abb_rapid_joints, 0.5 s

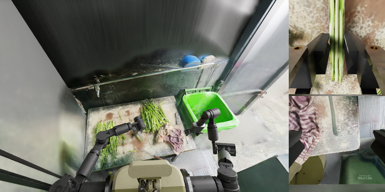R joints -51 60 87 -104 41 138 17, 404 -416 123, 1 2 -100, -2 -100 -2, 78. L joints 8 108 10 -47 -84 80 80, 473 69 29, 8 6 -100, -56 83 1, 18. Camera -60 30 1245, 64 -4 -77, -5 -100 1
T_ROB_R: MoveAbsJ [-51.4,59.9,87.2,-104.1,41.3,138.0,16.6], vmax, fine, tool0;
T_ROB_R: g_MoveTo 77.6;
T_ROB_L: MoveAbsJ [8.4,107.9,9.8,-46.7,-83.7,80.5,79.5], vmax, fine, tool0;
T_ROB_L: g_MoveTo 18.3;

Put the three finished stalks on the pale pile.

T_ROB_L: MoveAbsJ [5.1,107.3,7.6,-49.0,-85.1,83.5,78.5], vmax, fine, tool0;
T_ROB_L: g_MoveTo 18.8;
